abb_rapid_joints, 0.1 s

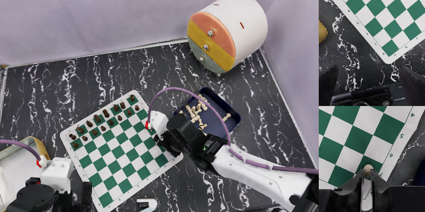R joints 37 99 51 -1 -10 -8, 307 -44 42, 41 53 -74, 77 -64 -3, 11. L joints -27 49 47 -54 -7 -10, 182 229 153, 55 -14 -82, -25 -97 -1, 93. Camera 144 2 754, 39 -7 -92, -18 -98 0
T_ROB_R: MoveAbsJ [37.1,99.0,50.7,-1.2,-10.5,-8.0], vmax, fine, tool0;
T_ROB_R: g_MoveTo 10.6;
T_ROB_L: MoveAbsJ [-26.6,49.4,46.7,-54.2,-6.6,-9.9], vmax, fine, tool0;
T_ROB_L: g_MoveTo 92.8;

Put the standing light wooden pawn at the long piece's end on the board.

T_ROB_R: MoveAbsJ [37.1,99.0,50.7,-1.1,-10.5,-8.0], vmax, fine, tool0;
T_ROB_R: g_MoveTo 23.1;
